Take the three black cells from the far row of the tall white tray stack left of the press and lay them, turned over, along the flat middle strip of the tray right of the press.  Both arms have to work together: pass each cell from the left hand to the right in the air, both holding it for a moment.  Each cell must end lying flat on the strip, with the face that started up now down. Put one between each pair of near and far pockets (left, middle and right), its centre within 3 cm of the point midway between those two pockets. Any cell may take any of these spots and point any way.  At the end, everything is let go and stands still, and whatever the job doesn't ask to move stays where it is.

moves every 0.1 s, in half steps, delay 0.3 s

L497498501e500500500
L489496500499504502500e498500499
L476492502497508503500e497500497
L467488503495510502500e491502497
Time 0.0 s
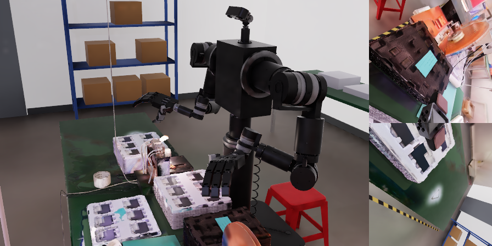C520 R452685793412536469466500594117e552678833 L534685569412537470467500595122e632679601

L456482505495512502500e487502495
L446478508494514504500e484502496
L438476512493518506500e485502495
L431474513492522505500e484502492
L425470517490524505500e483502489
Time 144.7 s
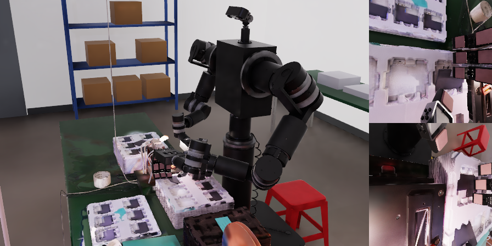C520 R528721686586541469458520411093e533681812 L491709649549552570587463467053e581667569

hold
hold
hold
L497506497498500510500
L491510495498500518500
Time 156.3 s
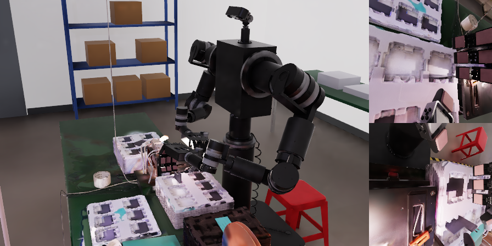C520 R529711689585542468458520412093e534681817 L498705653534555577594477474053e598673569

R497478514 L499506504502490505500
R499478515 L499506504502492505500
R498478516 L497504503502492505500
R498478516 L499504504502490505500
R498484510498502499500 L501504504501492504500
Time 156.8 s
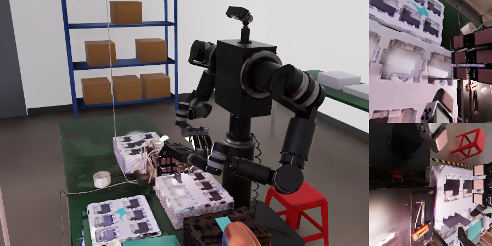C520 R529705692585542468458520412094e535680821 L497706653525555580597482482048e604675572

R496484511 L501506504503494503495
R494482517 L497506501502492505495
R491482518 L499506502502492505500
R492480516 L499506504502492505500
R492480516 L497506501503490503500
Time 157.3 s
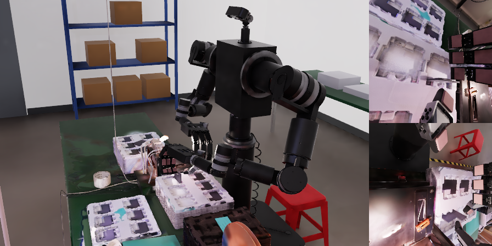C520 R528700696585541467457519412093e535680825 L496707654516555582599488489042e609676576

R492480516 L499506502502490505500
R493486512 L501506503503494503500
R491486514 L499508504503494503500
R490482516 L494510504502492505500
R489482517499502497500 L496510505503490503500
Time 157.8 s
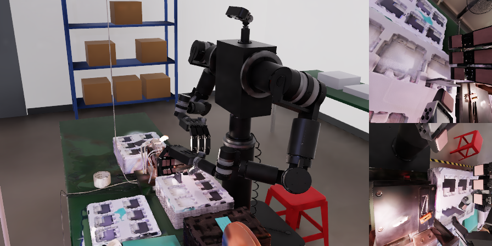C520 R526695701585541467457519412093e533679828 L495708654506554584600493498042e615678581

R489482517 L496510505502490505500
R489484517 L498510506502492505500
R489482517 L498510506505492504500
R491486514 L497508503503494503500
R491488514 L499504502500496500487
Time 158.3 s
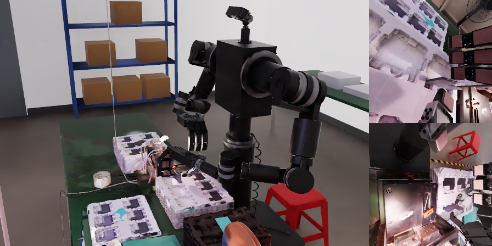C520 R523690705585540466456519412093e532679832 L494711655496553585600499506042e619679588

R489484517 L499500502498498499487
R488484517
R488486517
R487484519 L500500500498502499500
R487484519
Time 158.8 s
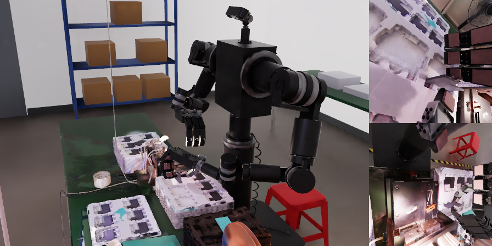C520 R520686710585540466456519412093e530678835 L493712656491552585599500510029e620680593

R489488513
R489488513498502499500 L500502500499502496493
R487488519 L500502500499506491493
R486488520 L498500499498508493500
R485486518 L498502499500508494500
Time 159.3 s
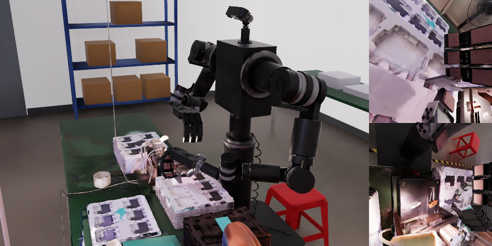C520 R517682714585540466456519412093e527677838 L493712656492553585600499509025e620680592

R485486518 L498502499501508492500
R485488518 L498502499499508491500
R489490513e504500501 L499502497498506495500
R488490515e504500501 L499502497500506494494
R485488518 L500502500501506492494
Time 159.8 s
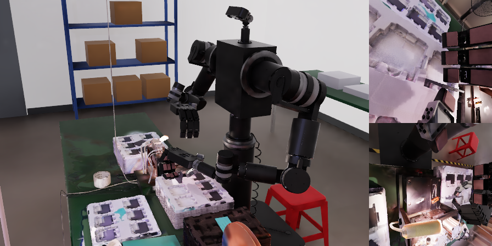C520 R513679719585539465456519412093e526675842 L493713656502552585600492502022e614679586

R485490518 L498502499499506491500
R483490517 L498502499499508491500
R482488519501502498500 L497502497498508493500
R484488520 L499502497501506492500
R488492515 L499500497501504492500
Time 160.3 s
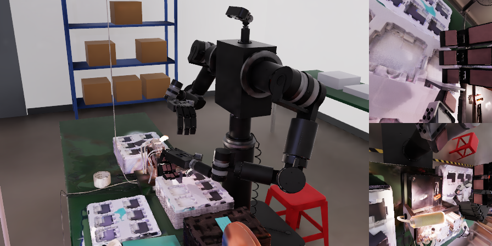C520 R509676724585539465456519412093e524674844 L493713656511552585599485496015e609678581

R486494514 L499502497500506494495
R485492518 L498502499500508494495
R483490517 L498502499502506490500
R483490517 L499502497499506491500
R482490519 L499502497499506491500
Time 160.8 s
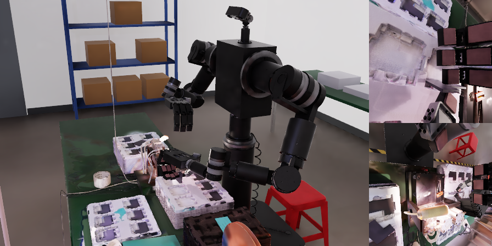C520 R505673728585539465455519413093e522672847 L493713656520550584597480489008e604677578

R482490519e500496506 L499502497501506492500
R488492515e503498503 L499502497500504494500
R488492515498502499500 L499500497502506490493
R485490518 L501502498504510489493
R483490517 L499502497504510489500
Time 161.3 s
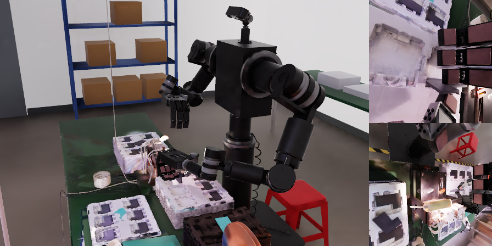C520 R500671733585539465455519413093e520671849 L493714656529548583595473483008e598675576

R483490517 L499502497502508488500
R489494513 L499502497501506492500
R496498505 L498502499505512485500
L500504500508518477500
L497492497503510486500
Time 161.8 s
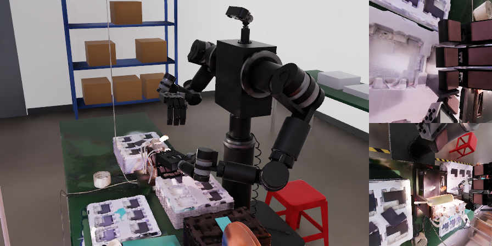C520 R496668738585538464454519413093e519669851 L493714657540542582590465474000e590673575

L496484494
L498486495
L499488496
L499488496
L500490494
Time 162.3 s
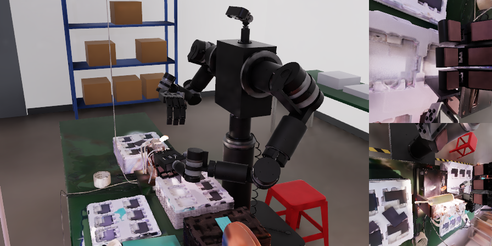C520 R496668738585538464454519413093e518669852 L494712657551534579584458464000e582670574

L500490494
L499492496
L498492495
L499492496
L499494496
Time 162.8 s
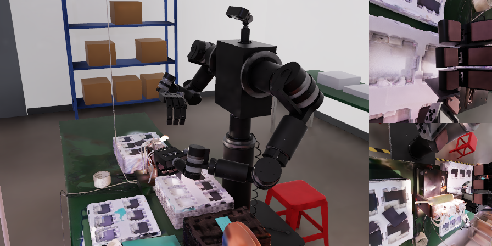C520 R496668738585538464454519413093e518669852 L494709657551534579584458464000e582669573

L500496494
L499496496
L498496495
L498496495
L499498496
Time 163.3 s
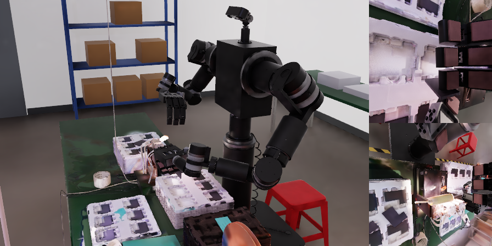C520 R496668738585538464454519413093e518669852 L494706657551534579584458464000e582669572

L499498496
L499498496
Re505504491 L499498496
Re505504491 L499496496
L499496496e497494486
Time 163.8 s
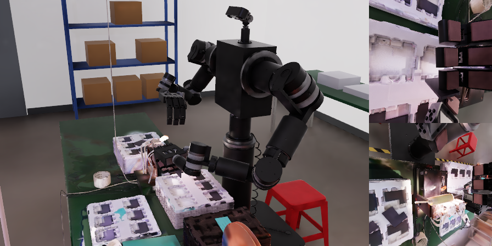C520 R496668738585538464454519413093e518669852 L494705657551534579584458464000e582669571

L499498496
L499498496
L499498496
L499498496
L499500496
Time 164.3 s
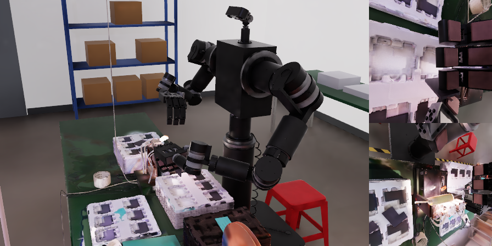C520 R496668738585538464454519413093e519670851 L494704657551534579584458464000e582668570

L499502496
L499502496
L499502497
hold
hold
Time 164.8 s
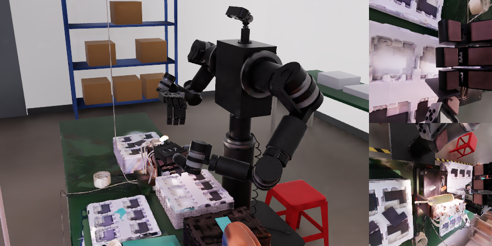C520 R496668738585538464454519413093e519670851 L494703656551534579584458465000e582668569

hold
hold
R471492492498502499500 L501450496495506519500
R444484484 L503400492493512538500
R437480481499502497500 L501392492491514542500
R437480481499504497500 L499394496491514543500
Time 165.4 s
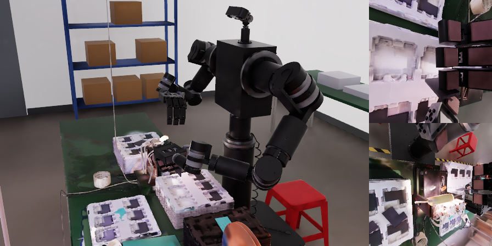C520 R494668738585538463454519413093e518670850 L494701656550536578584460464000e582667568

R437480479498504499500 L494410504491512543500
R437480479496502499500 L490426516491512542500
R441480470496502499500 L487442525492514540500
R446480461499504497500 L483452530492514540500
R453482455 L480462537491514542500
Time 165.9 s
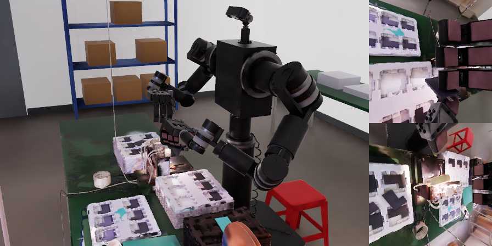C520 R477663733585536460452518414093e505669841 L493675656539562568589492455000e581663562

R461486450498502499500 L479468541491514542500
R467486443496504499500 L477476545492514540500
R473488439 L473482550492514540500
R485492435498502499500 L473484552492512540500
R496494430499502497500 L473486552492512540500e468490524
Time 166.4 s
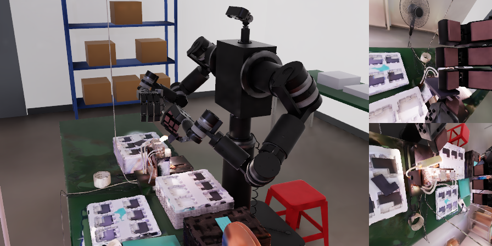C520 R464659721584533457450518415093e494667830 L487663665518580557579523443000e574662566

R501494434 L473488552492514540500e464488523
R499494440498502499500 L473488552492514540500
R498496446 L478490543493512531500
R501496449 L483492536495510526500
R500498470 L491496520497504514500
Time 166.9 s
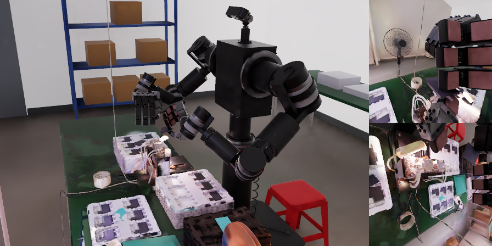C520 R461657703583531455448518416093e490666816 L479659679490586550556546431000e565660573

R500500494 L501500504
hold
hold
hold
R524502487496496511500
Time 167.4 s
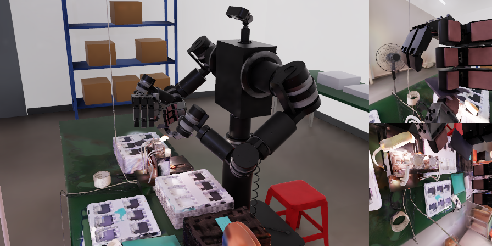C520 R461656695583531454448517417093e489666810 L476658685479585548545552427000e561659578

R549504475494492521500
R546508479496494511500
R532512482
R518508485
R508504490
R503502497500500500468
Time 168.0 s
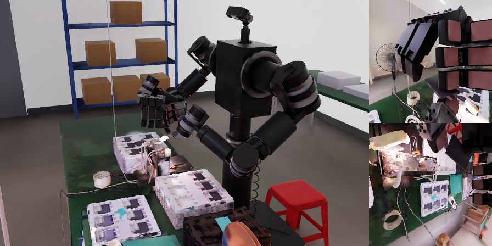C520 R468658691581538456449510414093e493668808 L476658685479585548545552427000e561659578

R502500501500500500468
hold
hold
hold
hold
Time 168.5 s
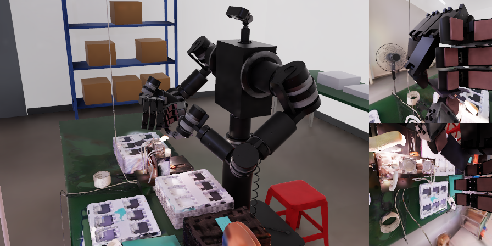C520 R470658689582537456449509414062e494669807 L476658685479586548545551427000e561659578

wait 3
L504500499500500500514
L507500498500500500507
L513500498500500500505
L520498499
L526498499500500500508
L530498498500500500506
L535498498500502500514
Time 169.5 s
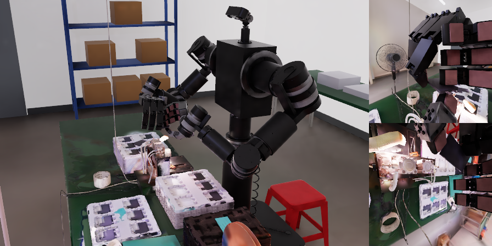C520 R470659690582537456449510414062e494669807 L478657685479585548545552427010e563660577

L537498499500500500513
R473496539502506501500 L545488489500500500520
R445492580502512501500 L552478479500500500517
R446502602502520501500 L543486447
R460512611504524501500 L533498421
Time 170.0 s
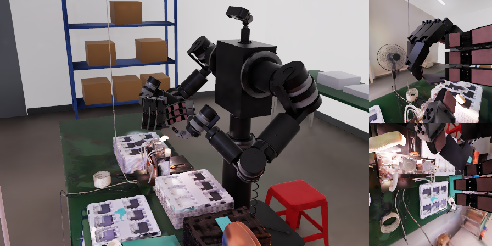C520 R469658691581538455449510415062e495669810 L488656684480585548545552427037e568662573

R467520614504524501500 L526502422
R469520614504524501500 L522504434
R471522615504524499500 L511502464
R471522615504524499500 L502502490e502494488
R471522615504524501500
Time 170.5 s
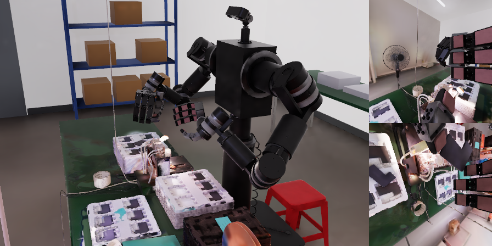C520 R457660719570540441433511427062e502670832 L498654668479585548545552427047e579662562

R471526615504524499500
R471526613504526499500
R470528612504526501500
R470536611503524499500
R469538608503524499500
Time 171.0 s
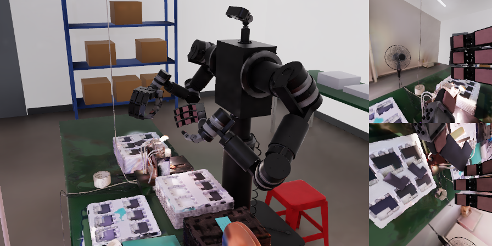C520 R449665751554542428417512445062e518667855 L499654665479585548545552427047e581661558

R466546605504526499500
R466552600503526499500
R463570582503522499500
R461586567503520499500
R463596548501518498500
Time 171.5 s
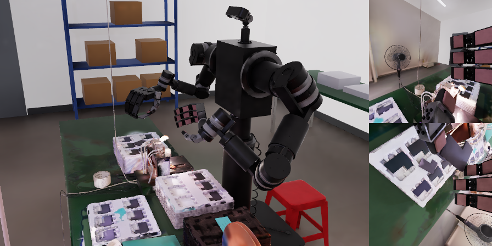C520 R438677783533546417406512470062e535663865 L499654665479585548545552427047e581661558

R466604534501516498500
R478588520500510500500
R491574507
R495556502
R498538499
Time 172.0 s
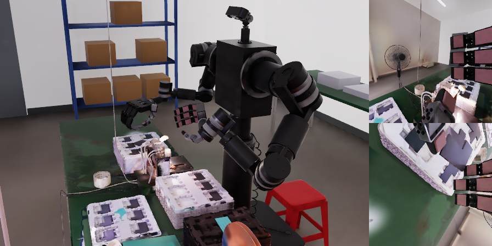C520 R429701796520548415402513484062e539667859 L499654665479585548545552427047e581661558

R501520498
hold
R500500500500502500533
R500498500500502500533
R500500500500500500509
